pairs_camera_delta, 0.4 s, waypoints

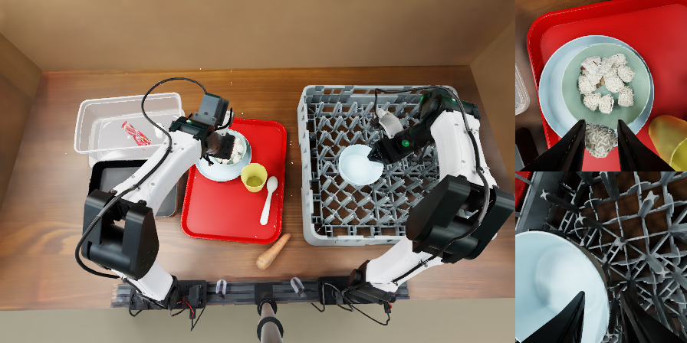R 329 -47 787, -33 25 91, 82 -40 41, 33. L -107 -72 818, 8 1 100, 97 24 -8, 29. Camera 862, 0 -35 -94

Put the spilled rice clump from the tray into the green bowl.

R: position x=+0 y=+0 z=+0 rotation rx=+0.0 ry=+0.0 rz=+0.0 grip=+1 | L: position x=-3 y=+15 z=+4 rotation rx=-1.7 ry=+0.0 rz=+0.9 grip=-2
